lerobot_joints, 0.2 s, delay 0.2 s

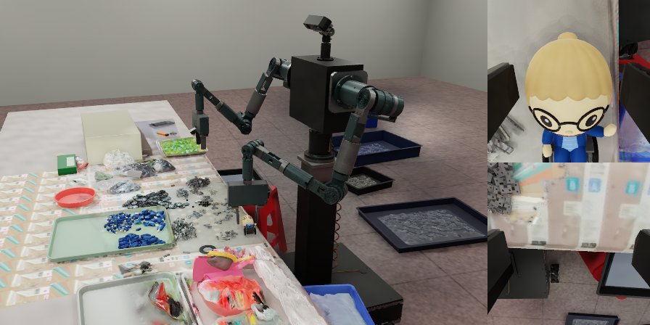R joints -71 72 101 -113 17 135 -4, 421 -426 154, -1 -1 -100, 0 -100 1, 80. L joints -105 -92 139 -100 -11 111 50, 409 188 31, 1 -1 -100, -98 21 -1, 64. Camera 993 1737 871, -32 -88 -34, -94 35 0
{"right_j1.pos": -70.6, "right_j2.pos": 72.4, "right_j3.pos": 100.8, "right_j4.pos": -112.8, "right_j5.pos": 17.2, "right_j6.pos": 134.6, "right_j7.pos": -4.2, "right_grip.pos": 100, "left_j1.pos": -104.8, "left_j2.pos": -91.6, "left_j3.pos": 138.8, "left_j4.pos": -100.4, "left_j5.pos": -10.9, "left_j6.pos": 110.5, "left_j7.pos": 49.9, "left_grip.pos": 80}

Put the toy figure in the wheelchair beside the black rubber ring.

{"right_j1.pos": -70.6, "right_j2.pos": 72.4, "right_j3.pos": 100.8, "right_j4.pos": -112.8, "right_j5.pos": 17.2, "right_j6.pos": 134.6, "right_j7.pos": -4.2, "right_grip.pos": 100, "left_j1.pos": -105.2, "left_j2.pos": -91.8, "left_j3.pos": 138.7, "left_j4.pos": -101.3, "left_j5.pos": -11.2, "left_j6.pos": 112.1, "left_j7.pos": 49.7, "left_grip.pos": 48}
